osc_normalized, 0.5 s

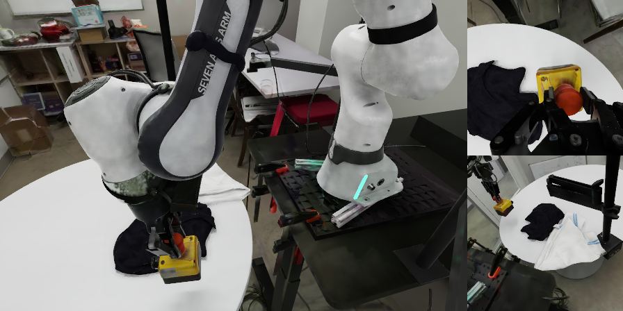R 460 114 203, -21 6 -98, 26 96 0, 38. Camera 421 446 659, -19 -78 -59, -97 23 0

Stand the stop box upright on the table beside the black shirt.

[0.074, 0.116, -0.391, -0.004, 0.000, 0.070, 1.00]
